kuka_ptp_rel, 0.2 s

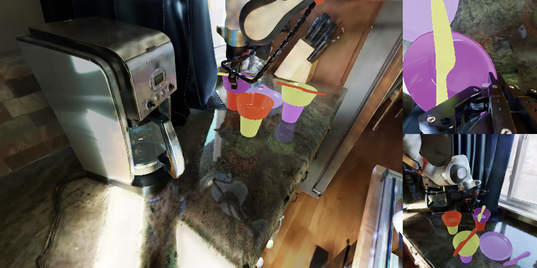R joints -8 15 6 -112 -20 133 -12, 630 -69 128, 10 -22 -97, -37 90 -24, 2. Camera 270 537 428, 52 -60 -61, -75 -66 1

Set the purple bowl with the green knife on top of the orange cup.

PTP_REL {A1 -0.05, A2 0.07, A3 0.01, A4 -0.12, A5 0.00, A6 0.21, A7 0.01}
GRIP(26.3)
